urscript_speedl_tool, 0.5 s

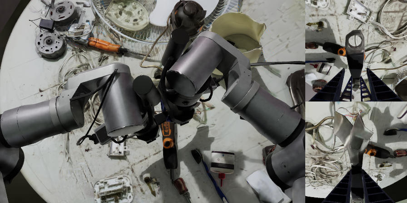R 38 836 227, -12 99 -6, 43 0 -90, 24. L -10 821 204, 14 99 7, -44 0 90, 49. Camera 979, 0 95 30, 100 0 0

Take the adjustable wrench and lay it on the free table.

speedl(in_tool([-0.007, -0.001, -0.018, 0.00, 0.00, -0.01]), a=5) # right
rq_move(255) # right
speedl(in_tool([0.000, 0.000, 0.000, 0.00, 0.00, 0.00]), a=5) # left
rq_move(131) # left
